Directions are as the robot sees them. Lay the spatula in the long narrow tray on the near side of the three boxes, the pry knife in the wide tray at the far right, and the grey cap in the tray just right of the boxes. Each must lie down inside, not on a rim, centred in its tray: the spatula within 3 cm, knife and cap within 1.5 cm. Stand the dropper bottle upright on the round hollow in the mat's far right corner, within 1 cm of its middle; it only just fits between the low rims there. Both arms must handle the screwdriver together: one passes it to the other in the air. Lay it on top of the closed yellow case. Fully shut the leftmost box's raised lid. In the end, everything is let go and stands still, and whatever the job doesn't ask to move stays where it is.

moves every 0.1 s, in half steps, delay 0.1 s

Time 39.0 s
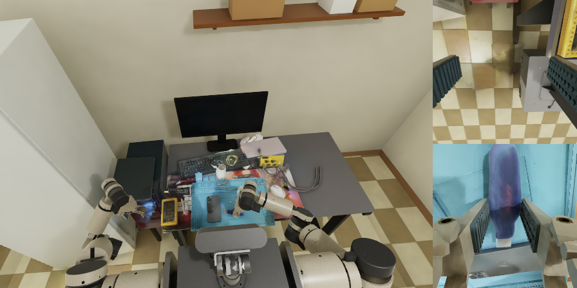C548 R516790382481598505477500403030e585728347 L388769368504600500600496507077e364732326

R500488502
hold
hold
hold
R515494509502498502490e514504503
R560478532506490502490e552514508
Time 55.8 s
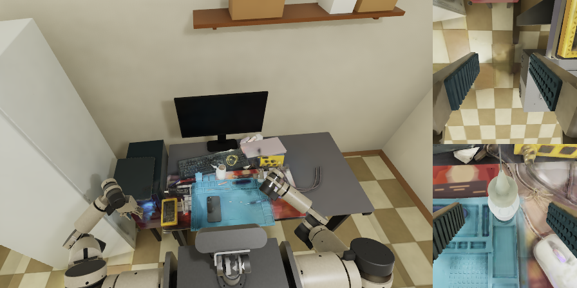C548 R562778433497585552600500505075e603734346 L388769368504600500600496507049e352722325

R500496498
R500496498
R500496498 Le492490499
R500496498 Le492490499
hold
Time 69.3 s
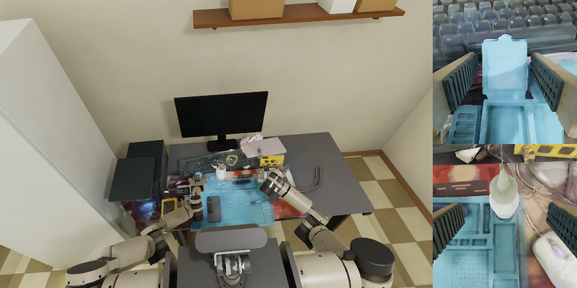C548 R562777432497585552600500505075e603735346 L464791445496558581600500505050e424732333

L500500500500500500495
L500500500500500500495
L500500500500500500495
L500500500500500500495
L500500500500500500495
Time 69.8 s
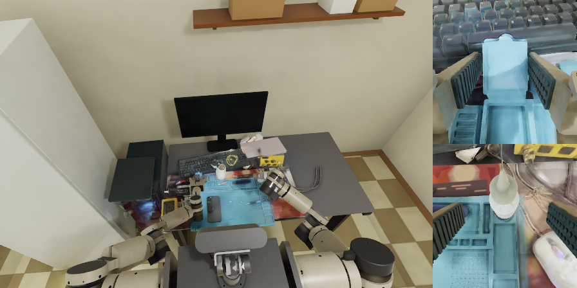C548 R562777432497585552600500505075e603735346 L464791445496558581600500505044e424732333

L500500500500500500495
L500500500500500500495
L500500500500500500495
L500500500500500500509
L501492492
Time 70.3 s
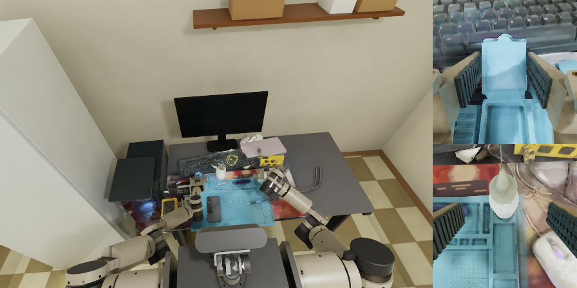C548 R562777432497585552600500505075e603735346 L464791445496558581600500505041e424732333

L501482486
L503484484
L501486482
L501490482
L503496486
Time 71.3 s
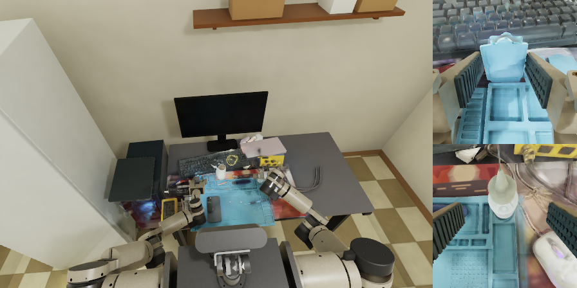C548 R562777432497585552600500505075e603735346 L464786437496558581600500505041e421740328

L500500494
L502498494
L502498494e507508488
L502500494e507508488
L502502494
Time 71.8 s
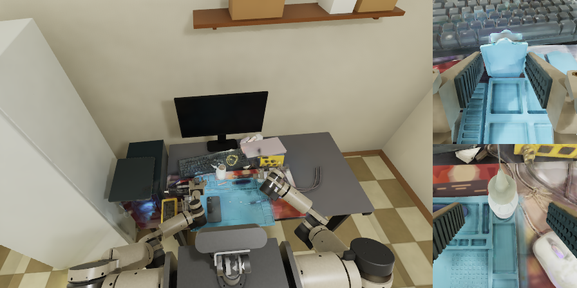C548 R562777432497585552600500505075e603735346 L464786436496558581600500505041e421741326

L500500496
L500500496
L502502494
L502502494
L500500496
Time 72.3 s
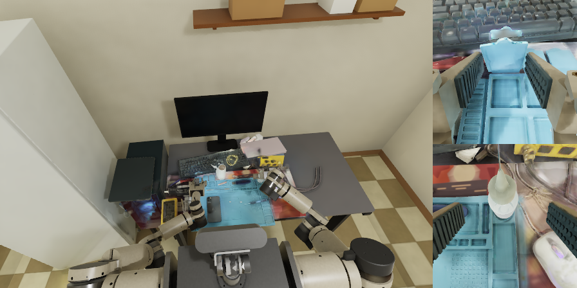C548 R562777432497585552600500505075e603735346 L464786434496558581600500505041e421742325

L500500496
L502500496
L502500496
L500500494
L500500496
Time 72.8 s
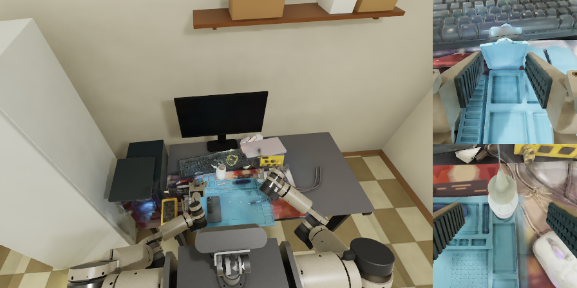C548 R562777432497585552600500505075e603735346 L464787433496558581600500505041e421743325

hold
hold
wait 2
L502500500500500500514
L502500500500500500508
hold
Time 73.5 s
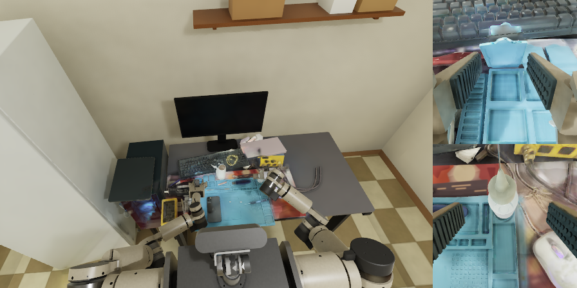C548 R562777432497585552600500505075e603735346 L464787433496558581600500505048e420743324

hold
hold
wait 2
L499492508
L499482516
L499478518
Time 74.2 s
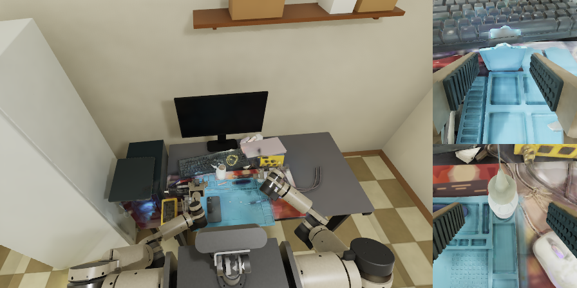C548 R562777432497585552600500505075e603735346 L464785435496558581600500505050e421742325

L499484512
L499486512
L499482518
L499478520
L499484514
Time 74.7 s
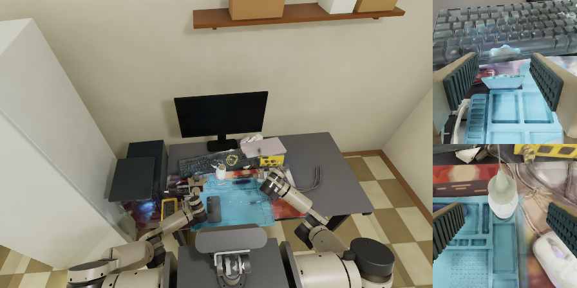C548 R562777432497585552600500505075e603735346 L464780439496558581600500505050e422739328

L499496512500500500470
L499506514500500500470
L499504508500500500480
hold
L501500488
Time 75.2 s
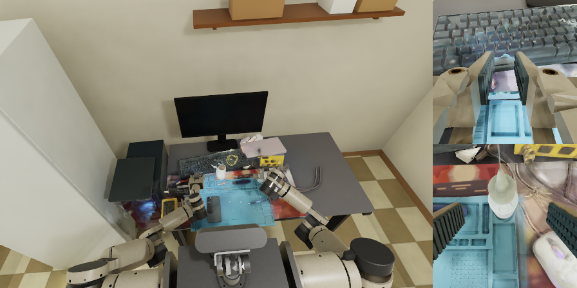C548 R562777432497585552600500505075e603735346 L464780441496558581600500505020e422737330

L502500476
L502504472
L502506472
L501506484
L501508486
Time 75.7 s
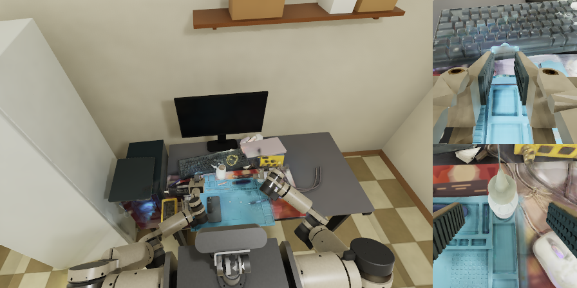C548 R562777432497585552600500505075e603735346 L464780435496558581600500505020e421741326

L499512480
L499510486
L501512486
L501516482
L501512488
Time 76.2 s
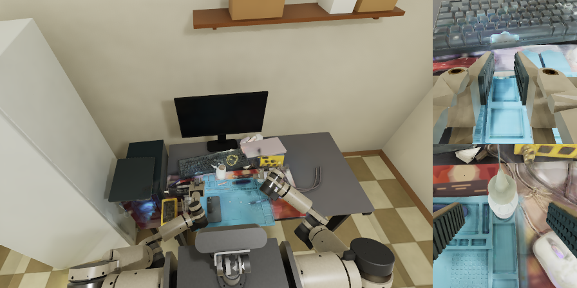C548 R562777432497585552600500505075e603735346 L465783431496558581600500505020e420744324

L501514490
L499520486
L499514490
L501514492
L501520492
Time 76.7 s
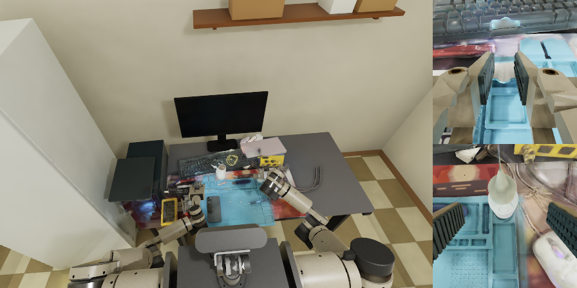C548 R562777432497585552600500505075e603735346 L465787428496558581600500505020e420746321

L501518492
L500512494e509508487
L500510498e509506489
L500508498
L500506500
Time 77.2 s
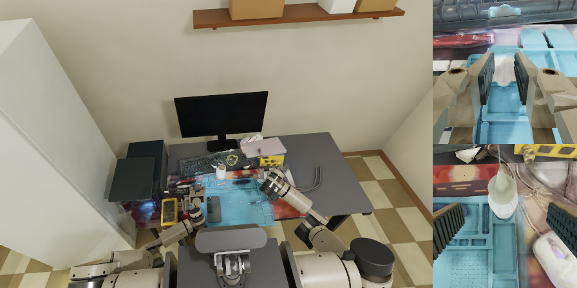C548 R562777432497585552600500505075e603735346 L465790427496558581600500505020e420748319

L500508500
L498506498
L498504498
L500492494500500500530
L501482490500500500530
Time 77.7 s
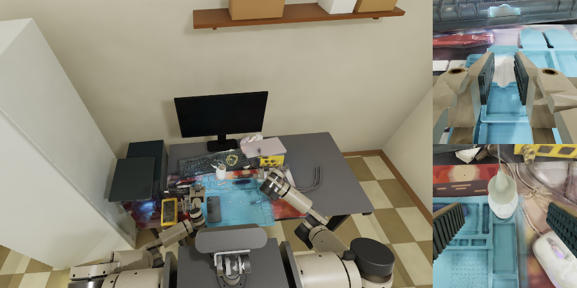C548 R562777432497585552600500505075e603735346 L465790427496558581600500505025e420748319

L501476492500500500520
L500486496
L500486494
L501476492
L501476492
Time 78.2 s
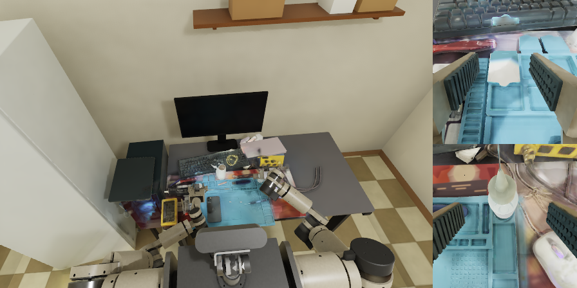C548 R562777432497585552600500505075e603735346 L465784425496558581600500505049e420749318

L500486494
L500496498
hold
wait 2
R500500498500502502500e500500500
R502502496498508504500e498498502
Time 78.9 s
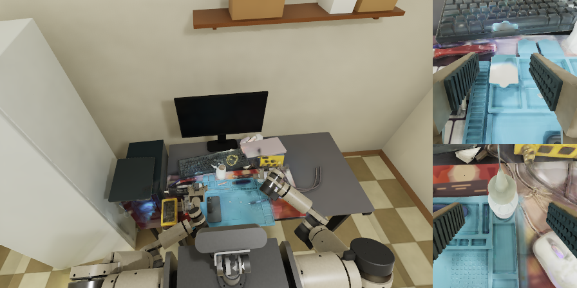C548 R562777432497585552600501505075e603734346 L465782424496558581600500505049e420749318

R503508490493516508500e496496504
R503508484489524513500e496496504
R503510482487530517500e496494504
R502512478487534519500e496496504
R502512472483540519500e494496504
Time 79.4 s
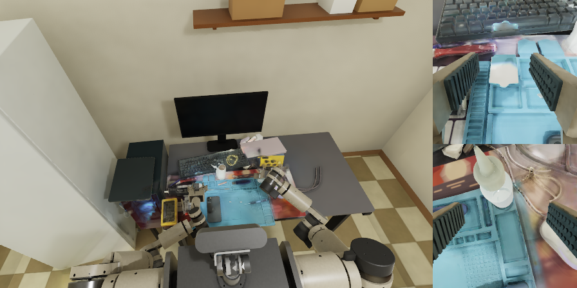C548 R563780427497590543597513479075e602733347 L465782424496558581600500505049e420749318

R502512468480544521500e494492506
R500510466480546521500e496494504
R499510464479548519500e494494506
R497508462479548519500e494492506
R495508460479548517500e496494504
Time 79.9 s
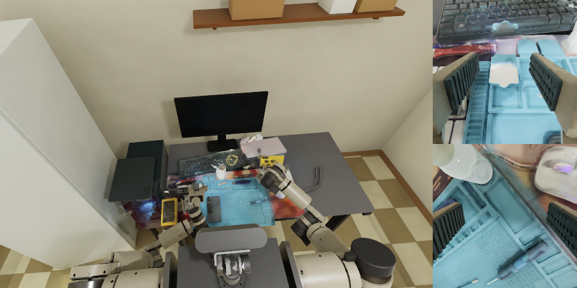C548 R563783417496597525573520435075e600731349 L465782424496558581600500505049e420749318

R495506460479548515500e494492506
R495502462479546513500e494492506
R493500461479544511500e492492505
R493500463479540509500e492492505
R492498467482534505500e494492506
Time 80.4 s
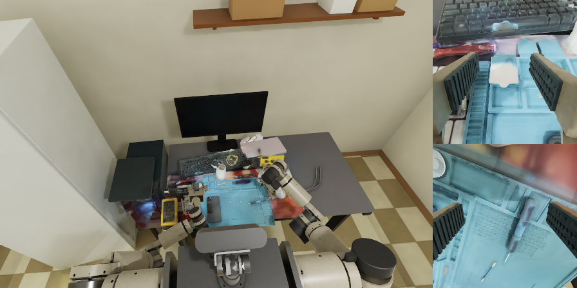C548 R562784407492599509540511409075e599730350 L465782424496558581600500505049e420749318

R494496473486530503500e496494504
R496498478488524503500e496498502
R495498484490516503500e498498502
R497498492496510502500e500498502
Re500500500
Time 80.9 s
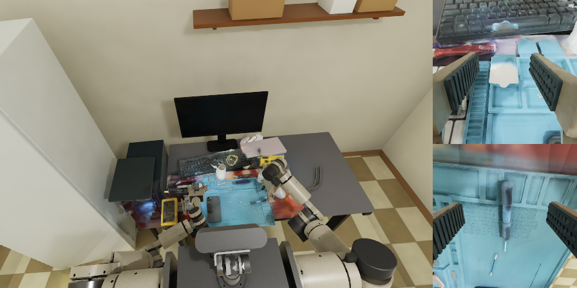C548 R560783401490599499518500402075e597728351 L465782424496558581600500505049e420749318

hold
hold
hold
hold
R498512500500500500468
R498522500500500500468
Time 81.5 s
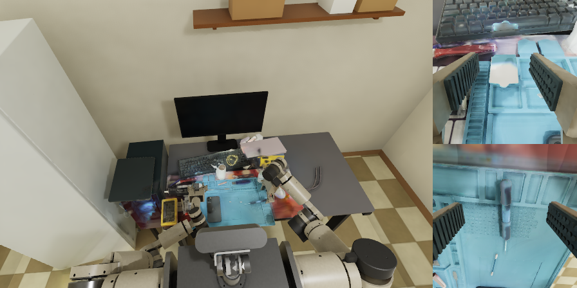C548 R560784400490599499516500401068e597729350 L465782424496558581600500505049e420749318

R498524498500500500477
R498522498500500500494
R500518498
R500516498
R498516500
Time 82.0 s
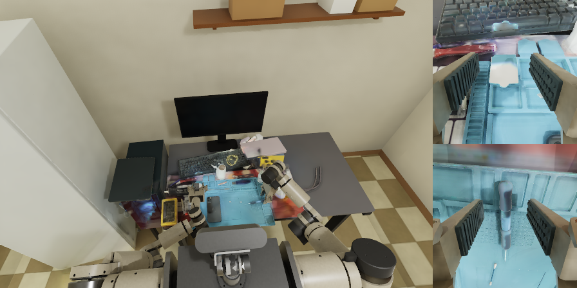C548 R560790400490599499516500401044e597731349 L465782424496558581600500505049e420749318

R500510500
R500506498
R500506500
R500506500
R500506500
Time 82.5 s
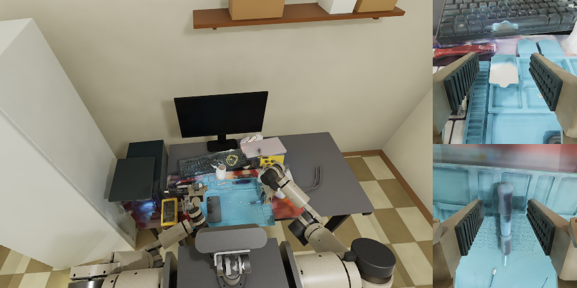C548 R560792400490599499516500401044e597732348 L465782424496558581600500505049e420749318

R500504500500500500460
R500502500500500500460
R500500500500500500469
R500500500500500500487
R500500500500500500487
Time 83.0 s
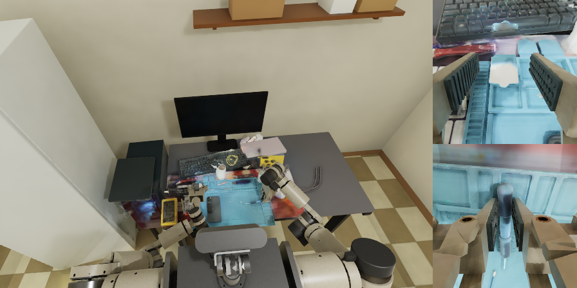C548 R560793400490599499516500401014e597732348 L465782424496558581600500505049e420749318

R500500500500500500487
R500488500
R500476500
R498472502
R498476502
R500490500
hold
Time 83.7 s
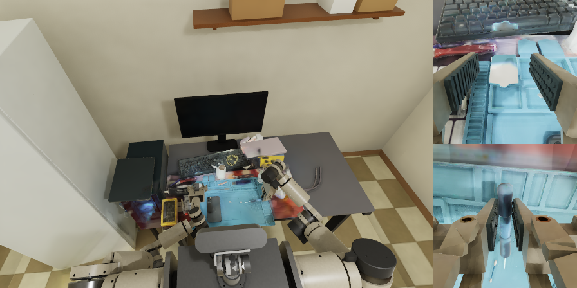C548 R560787400490599499516500401014e597730349 L465782424496558581600500505049e420749318

hold
hold
R490498501e496496502
R462494499502504504490e488494501
R426488497505510508490e478494498
R398484491505512512490e470490498
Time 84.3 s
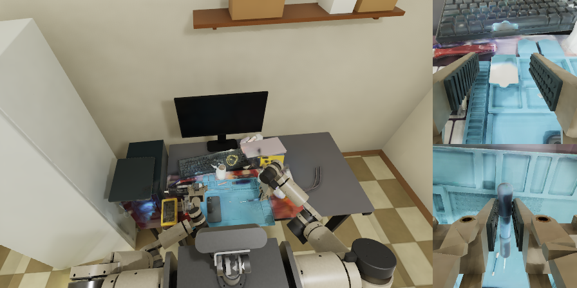C548 R553786400488599500513502401014e595729349 L465782424496558581600500505049e420749318

R377480481505512514490e464486497
R364476468503514516490e458486495
R363476458499514518490e458486493
R369476449497514518490e460484493
R382476443497514516490e463488491
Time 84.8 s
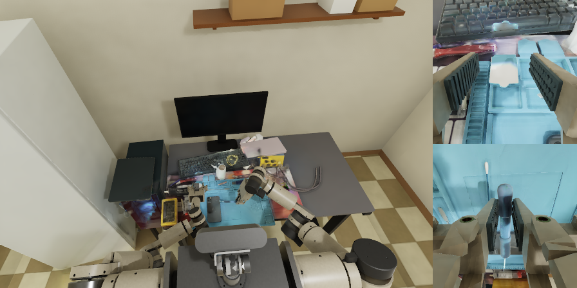C548 R514780390471595505497504400014e584726348 L465782424496558581600500505049e420749318

R402482447495510514490e469488492
R427486455495506510490e474490494
R460492473498504504490e484494497
R487498491e494498500
hold
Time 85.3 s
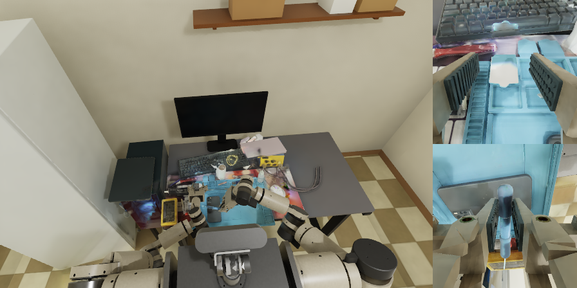C548 R498777381464593504491500400014e578723347 L465782424496558581600500505049e420749318

hold
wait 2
L500500500498500502500e502498502
L498504500496502504500e502496506
L494506500494504506500e497494508
L490508499489506507500e497490514
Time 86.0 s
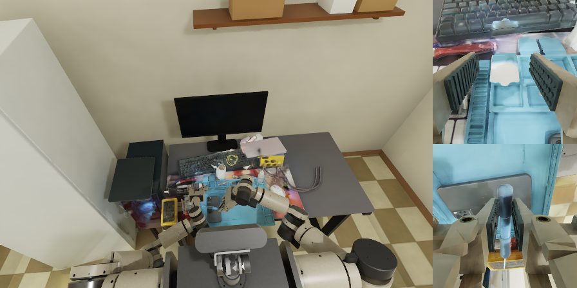C548 R498777381464593504491500400014e578723347 L464783424496560580600503503049e420748319

L492508499485510511500e497486518
L492508497483514513500e496482522
L494506494481516513500e494482524
L495506490477520514500e494478528
L499504488477524514500e492474529
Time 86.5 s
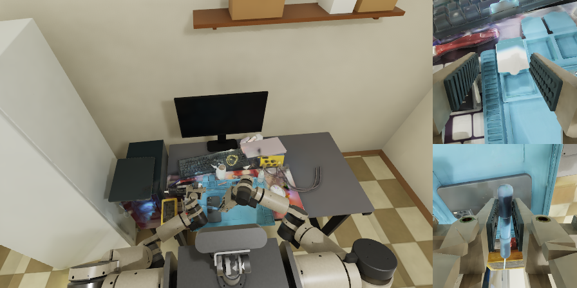C548 R498777381464593504491500400014e578723347 L462786422499574568598514487049e419743325

L505500482477528512500e492474529
L510496477477534512500e492472529
L514490473477538512500e492468529
L520486467477542510500e492466531
L525478464477546508500e492466529
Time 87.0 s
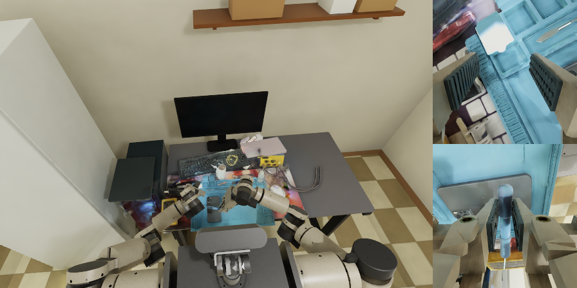C548 R498777381464593504491500400014e578723347 L466785414509588547585518451049e416736333

L525472458479548507500e492464527
L529466454482550503500e488466525
L528462452484552501500e490466525
L528458450488554499500e490466521
L528456450490552497500e492466522
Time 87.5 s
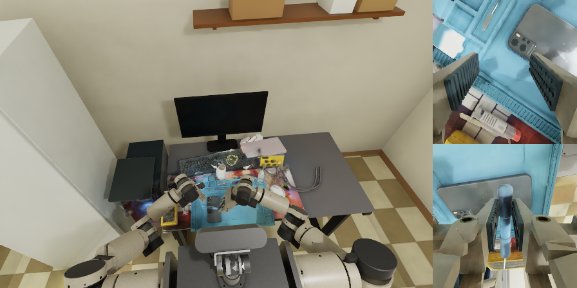C548 R498777381464593504491500400014e578723347 L473777402523594525554509416049e414727339

L524454450492550497500e495466520
L522452449494548498500e495466518
L517454453494546496500e495468516
L513460459496540494500e495474512
L513464463498534496500e497478510
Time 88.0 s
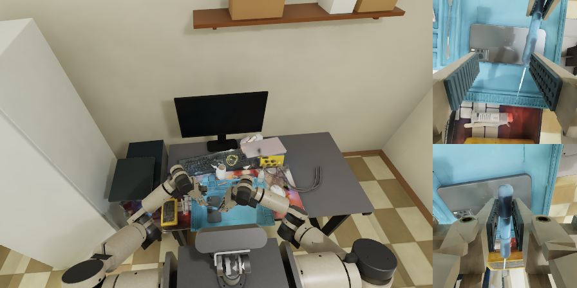C548 R498777381464593504491500400014e578723347 L479764387534594503507501400049e412718344

L508470471498528498500e499480508
L506478478498520496500e498486506
L503488486498510498500e498494502
L500496496e502496502
hold
